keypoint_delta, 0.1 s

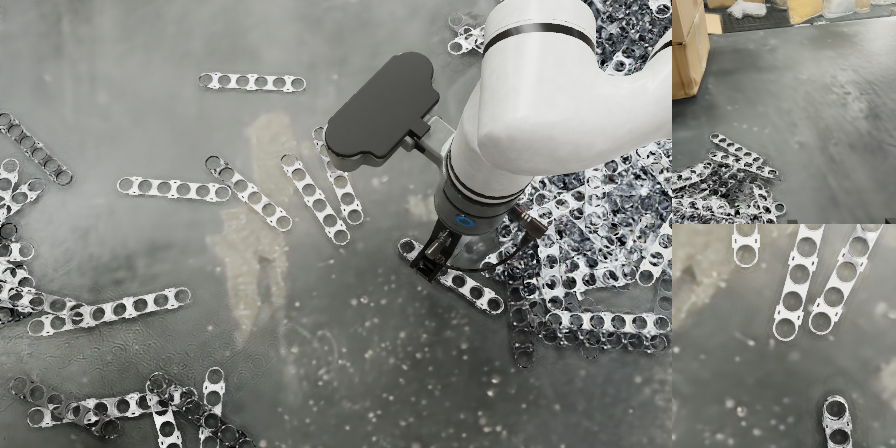R 101 646 215, -1 100 2, 65 -1 76, 29. L -346 517 322, 4 59 81, 100 0 -5, 62. Camera 675, 0 93 36, 100 0 0

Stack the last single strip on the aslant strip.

R469495528486500508503500504
